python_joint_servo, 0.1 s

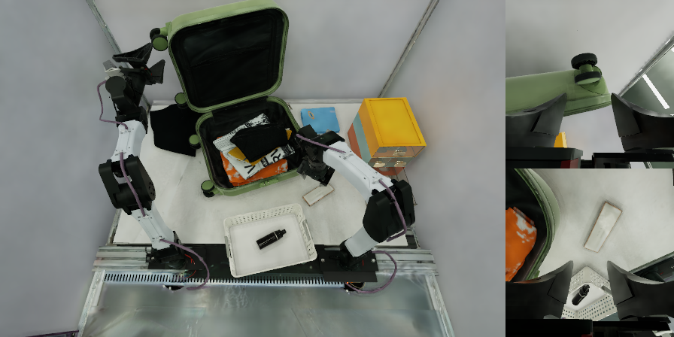R joints 27 92 76 -68 18 57, 266 -192 126, 23 -22 -95, -51 -86 7, 58. L joints 15 109 93 34 24 -99, 566 350 434, 94 -17 29, -29 7 96, 78. Camera -161 2 956, 49 3 -87, 1 -100 -3
right.servo_j([0.466, 1.604, 1.331, -1.184, 0.310, 0.990])
right.gripper.move(0.058)
left.servo_j([0.258, 1.899, 1.627, 0.602, 0.423, -1.719])
left.gripper.move(0.078)

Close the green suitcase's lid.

right.servo_j([0.428, 1.531, 1.282, -1.222, 0.376, 1.266])
right.gripper.move(0.075)
left.gripper.move(0.079)
